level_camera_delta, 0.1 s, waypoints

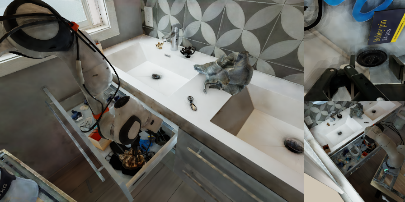R 35 678 434, 49 87 7, -15 1 99, 54. Camera 434, -3 69 73, 100 5 0

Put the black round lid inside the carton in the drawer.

R503503500500501500501
